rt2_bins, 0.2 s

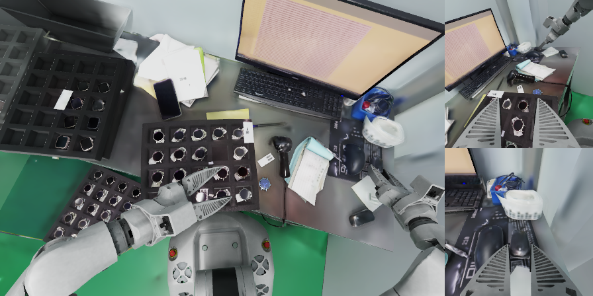R 439 -573 43, 68 -31 -66, -41 -91 0, 40. L 412 5 192, 37 -76 -53, -93 -25 -28, 71. Base. Head -16 52. Camera 354 32 705, 29 -7 -95, -7 -100 5

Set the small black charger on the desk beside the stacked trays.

0 128 128 130 128 128 128 180 128 128 128 128 128 128 106 128 128 128 128 128
